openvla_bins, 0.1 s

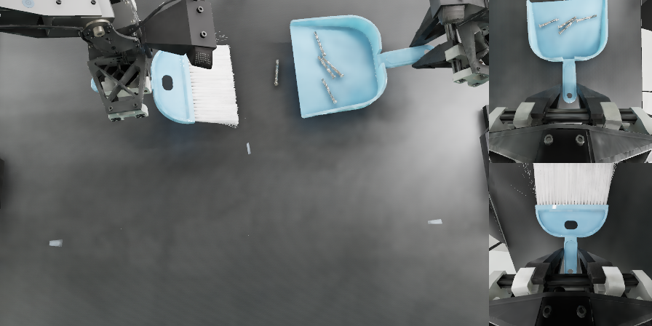R -152 -113 707, 0 18 98, 14 97 -18, 24. L 254 -159 751, -50 26 82, -6 -96 27, 24. Camera 743, 0 -25 -97

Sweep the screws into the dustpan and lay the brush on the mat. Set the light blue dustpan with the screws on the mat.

127 126 130 128 128 128 0 128 127 130 128 131 128 0
